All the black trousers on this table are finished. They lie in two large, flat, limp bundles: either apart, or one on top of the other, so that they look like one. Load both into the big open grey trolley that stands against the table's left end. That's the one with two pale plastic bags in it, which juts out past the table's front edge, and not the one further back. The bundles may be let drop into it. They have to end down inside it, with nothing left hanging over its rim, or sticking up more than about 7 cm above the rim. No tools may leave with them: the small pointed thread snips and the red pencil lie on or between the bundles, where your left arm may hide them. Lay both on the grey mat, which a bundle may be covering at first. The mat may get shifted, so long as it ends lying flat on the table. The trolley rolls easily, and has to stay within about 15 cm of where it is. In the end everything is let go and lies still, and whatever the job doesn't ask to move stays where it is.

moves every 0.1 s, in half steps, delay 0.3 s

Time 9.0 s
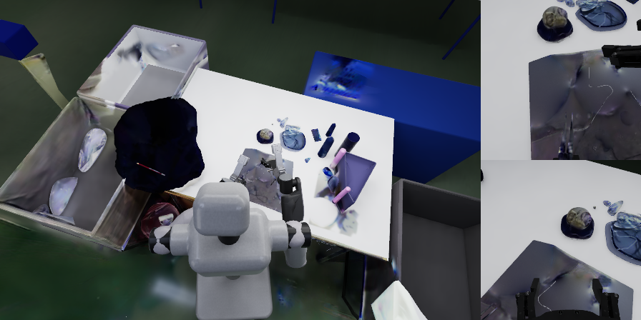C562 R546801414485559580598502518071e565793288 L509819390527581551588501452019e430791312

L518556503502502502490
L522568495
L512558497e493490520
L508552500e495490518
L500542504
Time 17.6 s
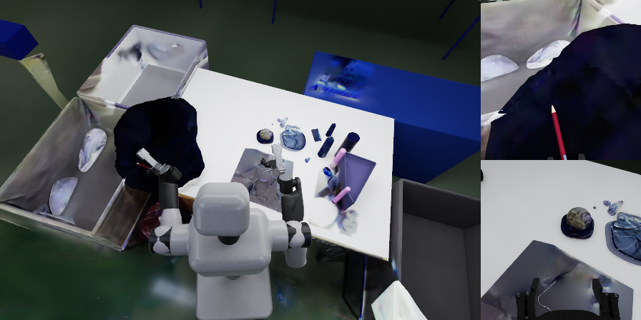C562 R546801414485559580598502518071e565793288 L381821407440567543557498582034e429793302

L500500502502500500495
L500500502502500500495
L502500500500500500495
L510480499498506500495
L518460501498510502495
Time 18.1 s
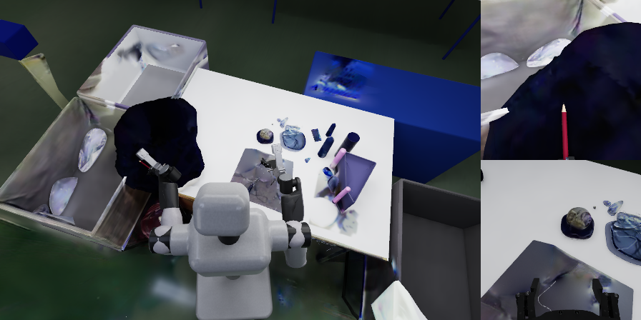C562 R546801414485559580598502518071e565793288 L381822408440567543556497583006e430793303

L524436505502514502495
L530430504500516502495
L522436503500512502495e520502507
L518448505502510502495e523502511
L510472503
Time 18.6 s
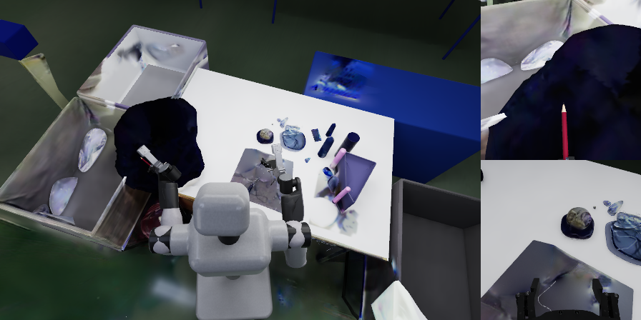C562 R546801414485559580598502518071e565793288 L385814408443568547563499578006e431793303

L504488502
L500496502
L500496502
hold
hold
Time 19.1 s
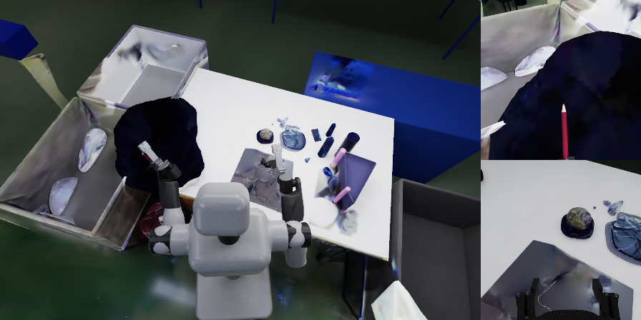C562 R546801414485559580598502518071e565793288 L388806408445567550567500574006e433793303

hold
L528500500500508500495
L558502499498518498495
L576508496496522498495
L576508496496522500495
L578510496496524500495
L548508495498514500495
L548508495498514498495
L564506496496520498495
